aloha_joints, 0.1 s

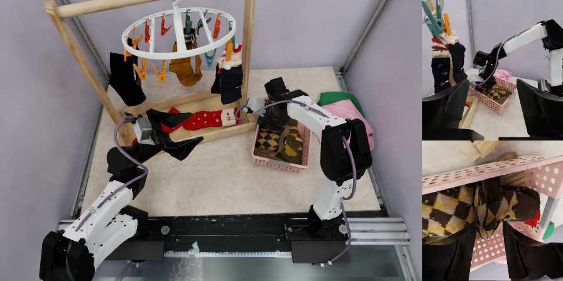R joints 19 106 78 -41 3 -52, 393 -208 86, 34 7 -94, 89 -36 30, 45. L joints -21 48 24 56 42 -23, 218 96 354, 37 -84 39, -92 -40 2, 83. Camera -158 16 955, 48 4 -88, 0 -100 -4
[-0.363, 0.843, 0.422, 0.983, 0.724, -0.405, 0.95, 0.332, 1.843, 1.365, -0.722, 0.056, -0.903, 0.51]

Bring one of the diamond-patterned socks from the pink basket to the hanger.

[-0.363, 0.843, 0.422, 0.983, 0.724, -0.405, 0.95, 0.332, 1.851, 1.357, -0.724, 0.048, -0.907, 0.50]
